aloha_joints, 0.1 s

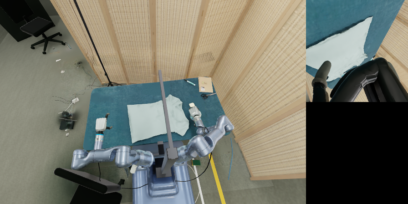R joints 31 -77 4 -98 -45 66 -72, 387 -371 67, -1 0 -100, 97 23 0, 92, tips -42 79 131, -47 159 133, -52 85 92, -53 85 63, -65 89 49. L joints -6 -66 -5 -90 90 88 1, 335 398 223, 51 -55 -65, 82 9 57, 98, tips 13 66 142, 22 150 146, 33 71 96, 41 79 75, 56 80 64. Camera -157 47 1321, 50 -2 -86, -9 -100 -3
[-0.099, -1.148, -0.082, -1.567, 1.569, 1.532, 0.022, 1.00, 0.013, 0.066, 0.142, 0.022, 0.150, 0.146, 0.033, 0.071, 0.096, 0.041, 0.079, 0.075, 0.056, 0.080, 0.064, 0.545, -1.349, 0.075, -1.707, -0.780, 1.144, -1.248, 0.92, -0.042, 0.079, 0.131, -0.047, 0.159, 0.133, -0.052, 0.085, 0.092, -0.053, 0.085, 0.063, -0.065, 0.089, 0.049]

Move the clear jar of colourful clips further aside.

[-0.099, -1.148, -0.082, -1.567, 1.569, 1.532, 0.022, 1.00, 0.013, 0.066, 0.142, 0.022, 0.150, 0.146, 0.033, 0.071, 0.096, 0.041, 0.079, 0.075, 0.056, 0.080, 0.064, 0.548, -1.355, 0.076, -1.710, -0.775, 1.148, -1.253, 0.98, -0.042, 0.079, 0.131, -0.047, 0.159, 0.133, -0.052, 0.085, 0.092, -0.053, 0.085, 0.063, -0.065, 0.089, 0.049]
